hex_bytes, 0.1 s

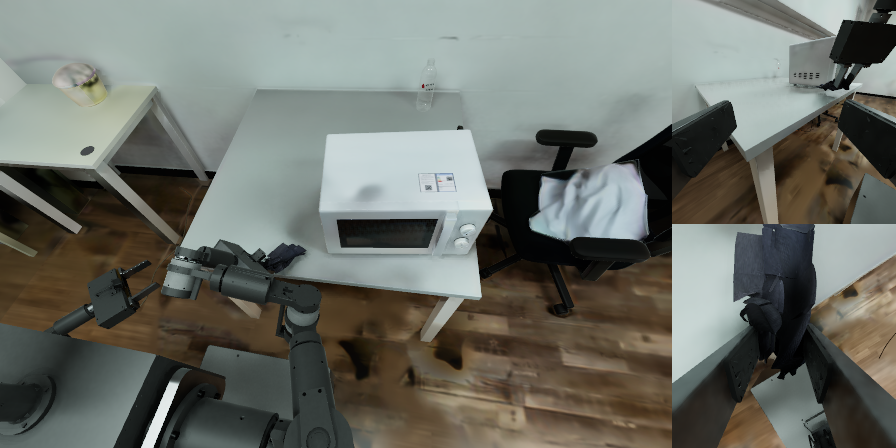R -287 825 390, 25 92 29, 74 0 -67, 33. L -647 812 380, 81 0 59, 59 0 -81, 86. Base. Camera 1642, -7 83 55, 100 9 0

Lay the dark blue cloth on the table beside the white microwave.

81D7CF8268127F57C5B16800800800800800800000800800800
